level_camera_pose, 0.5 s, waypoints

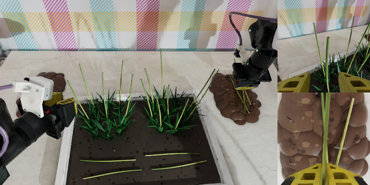R 339 531 520, 0 97 23, 100 1 -1, 3. L -178 407 356, 43 19 88, 90 -5 -43, 35. Camera 585, 0 73 68, 100 0 0
R585633380500597523600501499003 L455602339543519588590495457035

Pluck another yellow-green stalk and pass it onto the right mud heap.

R584634378499598520600501499000 L455602339543519588590495457036
